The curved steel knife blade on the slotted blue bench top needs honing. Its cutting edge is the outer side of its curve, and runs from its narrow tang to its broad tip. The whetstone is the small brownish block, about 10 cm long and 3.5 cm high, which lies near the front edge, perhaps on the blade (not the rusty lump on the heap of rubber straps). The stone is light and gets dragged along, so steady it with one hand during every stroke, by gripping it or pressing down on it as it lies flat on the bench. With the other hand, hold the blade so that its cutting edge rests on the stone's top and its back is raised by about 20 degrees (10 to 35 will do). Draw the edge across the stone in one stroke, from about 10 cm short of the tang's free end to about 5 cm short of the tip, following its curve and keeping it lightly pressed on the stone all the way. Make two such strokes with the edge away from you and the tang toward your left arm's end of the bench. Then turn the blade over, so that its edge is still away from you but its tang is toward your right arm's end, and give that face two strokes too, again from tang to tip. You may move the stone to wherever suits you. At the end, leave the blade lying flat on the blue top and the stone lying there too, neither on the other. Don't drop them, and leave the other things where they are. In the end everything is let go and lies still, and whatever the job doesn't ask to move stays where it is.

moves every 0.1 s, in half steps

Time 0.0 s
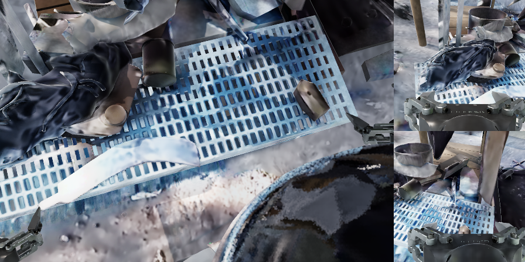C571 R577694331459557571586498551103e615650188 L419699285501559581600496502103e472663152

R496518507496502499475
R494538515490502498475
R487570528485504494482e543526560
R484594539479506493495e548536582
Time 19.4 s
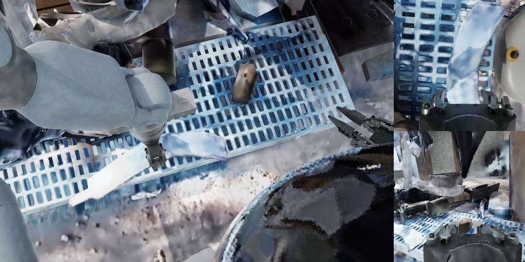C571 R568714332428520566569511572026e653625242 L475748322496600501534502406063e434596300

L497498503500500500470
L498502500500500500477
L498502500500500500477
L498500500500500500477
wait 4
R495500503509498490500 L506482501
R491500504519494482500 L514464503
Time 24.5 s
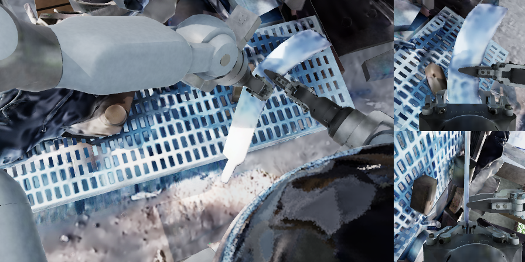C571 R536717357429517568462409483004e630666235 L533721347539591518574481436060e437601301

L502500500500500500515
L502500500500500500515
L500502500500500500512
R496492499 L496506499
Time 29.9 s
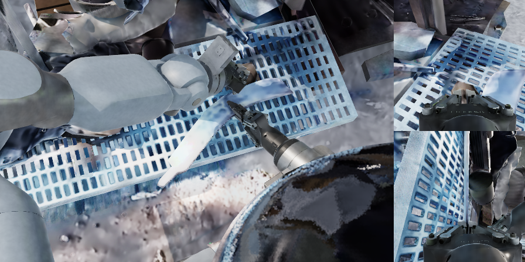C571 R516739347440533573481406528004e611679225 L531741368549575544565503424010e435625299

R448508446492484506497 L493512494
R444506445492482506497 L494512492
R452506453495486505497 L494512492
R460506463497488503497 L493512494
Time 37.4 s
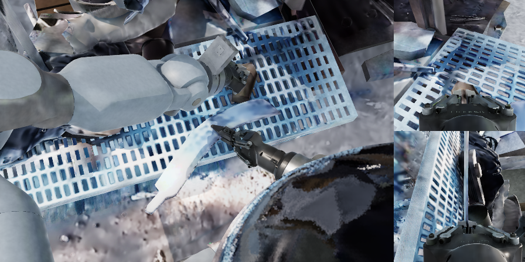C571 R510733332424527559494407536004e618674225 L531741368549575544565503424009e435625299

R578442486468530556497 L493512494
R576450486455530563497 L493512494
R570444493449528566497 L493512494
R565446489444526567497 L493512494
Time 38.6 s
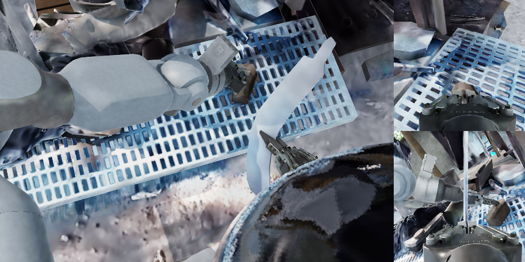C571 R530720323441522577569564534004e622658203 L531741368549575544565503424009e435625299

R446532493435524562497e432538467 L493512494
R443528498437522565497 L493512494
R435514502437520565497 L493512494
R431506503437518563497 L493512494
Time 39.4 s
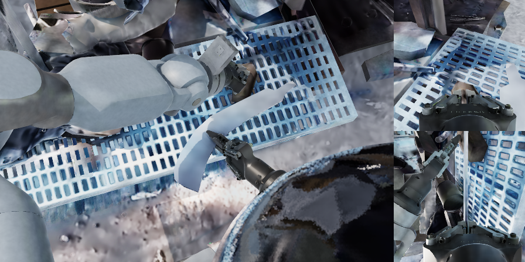C571 R504729328436534569509592462004e601675204 L531741368549575544565503424009e435625299

R485510519 L493512494
R496498509 L493512494
R498494501 L493512494
R497492503 L493512494
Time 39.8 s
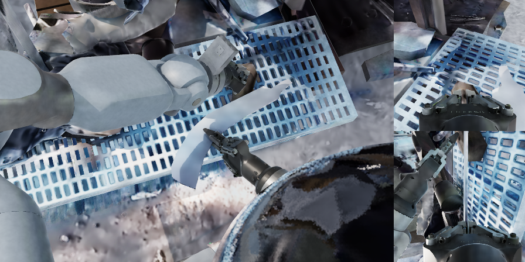C571 R503731329436535569509592462004e600677207 L531741368549575544565503424009e435625299

R499492504 L493512494
R499492504 L493512494
R501494502 L493512494
R501496502 L493512494
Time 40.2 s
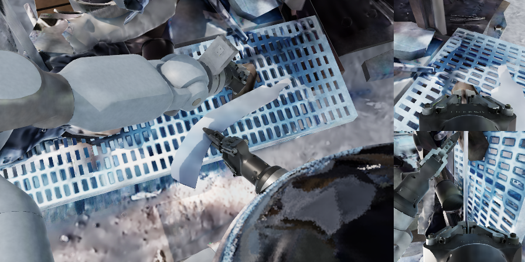C571 R503730329436534569509592462004e600677207 L531741368549575544565503424009e435625299

L493512494
L493512494
L493512494
L493512494
L493512494
R492510508502500500497 L493512494
R483520518 L493512494
R497528522502502500497e512514536 L493512494
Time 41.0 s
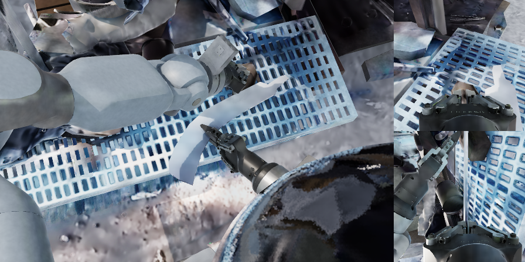C571 R501731332436532570508593464004e599679209 L531741368549575544565503424009e435625299

R517526521e526506535 L493512494
R540526529499504496497 L493512494
R549518535499508498497 L493512494
R558516541499510498497 L493512494
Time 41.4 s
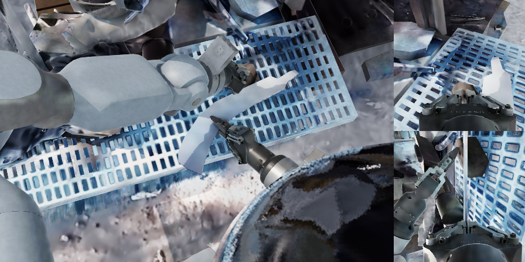C571 R508734338438532572506593464004e603680214 L531741368549575544565503424009e435625299

R558516539499508496497e525498523 L493512494
R558518541497512495497e521498522 L493512494
R555516543499514496497 L493512494
R554516538499514496497 L493512494
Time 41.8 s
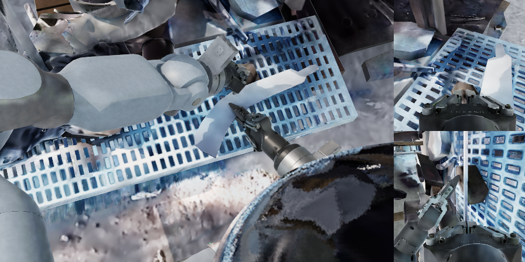C571 R519736347445533576505593464004e606680217 L531741368549575544565503424009e435625299

R560514540497516495497 L493512494
R558514539498516493497 L493512494
R558514539500516494497 L493512494
R556516539502518490497 L493512494
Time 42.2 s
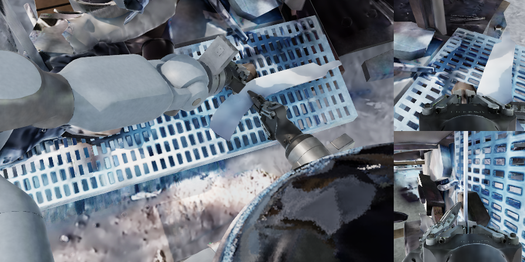C571 R530738355455535582505593463004e605680218 L531741368549575544565503424009e435625299

R556518539504520484497 L493512494
R553514536504520484497e493508513 L493512494
R560514533502522484497e497506514 L493512494
R560514523504524484497 L493512494
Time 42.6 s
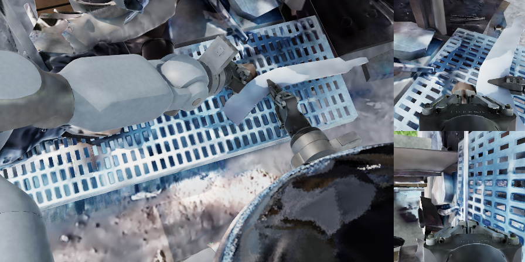C571 R542739362473536589510593465004e603682220 L531741368549575544565503424009e435625299

R562514515503526486497 L493512494
R561512511501524488497 L493512494
R567510513500524490497e499502506 L493512494
R560510515500520492497e509500513 L493512494
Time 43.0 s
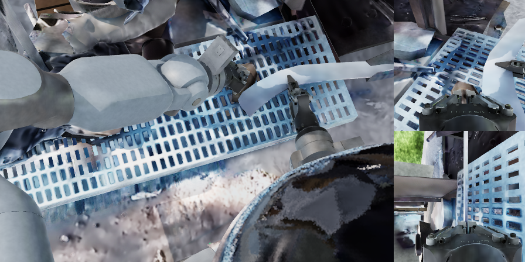C571 R554741365491536593510593465004e600683219 L531741368549575544565503424009e435625299

R544510513500512494497 L493512494
R515490499 L493512494
R498474485 L493512494
R458466469499482506497e540476487 L493512494
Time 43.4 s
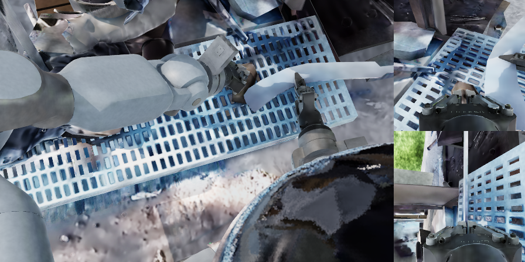C571 R555738365492537593510593464004e602682219 L531741368549575544565503424009e435625299

R429472455497466514497e558468490 L493512494
R415480444496458517497 L493512494
R406484438493456521497 L493512494
R405488433494460517497 L493512494
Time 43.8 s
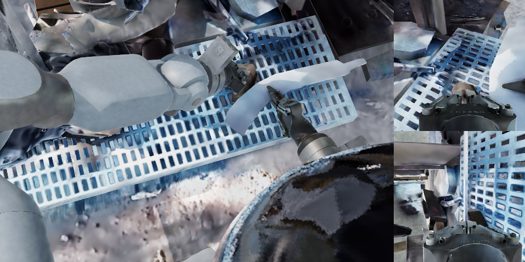C571 R537733353461536584508593464004e613676219 L531741368549575544565503424009e435625299

R404488431496464516497 L493512494
R397494425497468512497 L493512494
R400496423499474506497e491502487 L493512494
R403496424499478504497e479506478 L494512492
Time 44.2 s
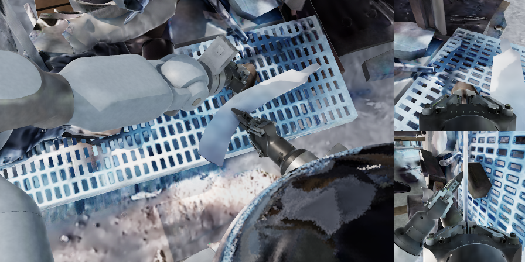C571 R516731339440534573509593465004e614674218 L531741368549575544565503424009e435625299

R411496426499484504497 L493512494
R437498445500490502497 L493512494
R456498460498494501497 L493512494
R482500483 L493512494
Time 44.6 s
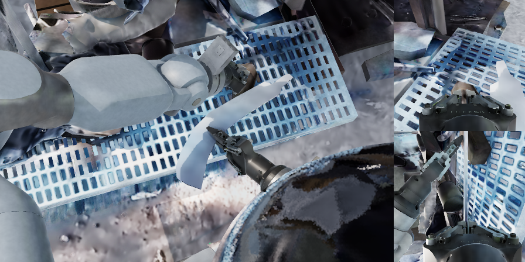C571 R504730329435533568510593465004e612675215 L531741368549575544565503424009e435625299

R492502490 L494512492
R501504496 L494512492
R501504496 L493512494
R501504496 L493512494
R501504496 L493512494
L493512494
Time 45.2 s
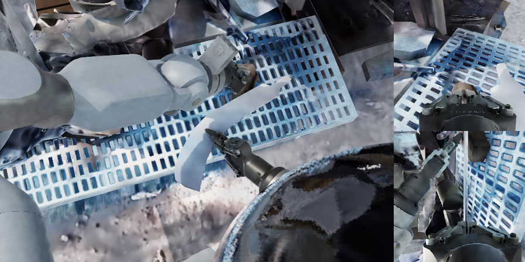C571 R504730328435533568510593465004e611676215 L531741368549575544565503424009e435625299

L494512492
L494512492
L493512494
L493512494
L493512494
L493512494
R491510512500502502497 L493512494
R480518524500504502497 L493512494
R499522531500506502497 L493512494
R519522530 L494512492
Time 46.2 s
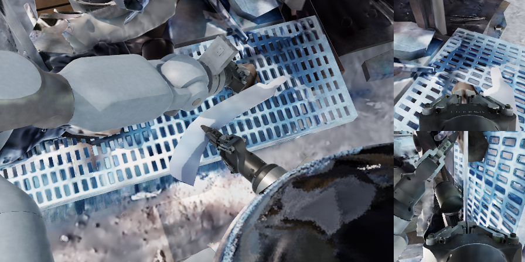C571 R502733332436532570508593464004e608678217 L531741368549575544565503424009e435625299

R541520535500506498497 L494512492
R555518545501508496497 L493512494
R565518547499510496497 L493512494
R563516547499510496497 L493512494
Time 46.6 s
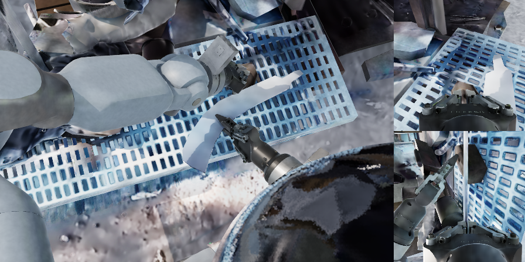C571 R511735340440533573507593464004e609678219 L531741368549575544565503424009e435625299

R561516546499512496497 L493512494
R560516548499514496497 L493512494
R562514548499516496497 L493512494
R565514547499516496497 L493512494
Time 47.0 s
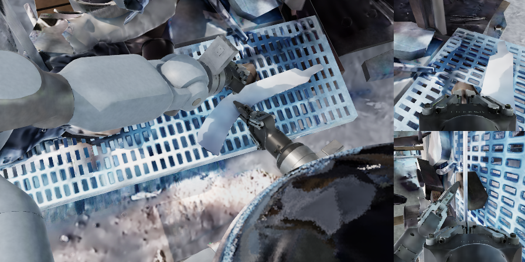C571 R522736348447534578505593463004e609679220 L531741368549575544565503424009e435625299

R563514545500516494497 L493512494
R562514542500518492497e484508498 L493512494
R563516545501520488497e478512499 L493512494
R561518546503522486497 L494512492
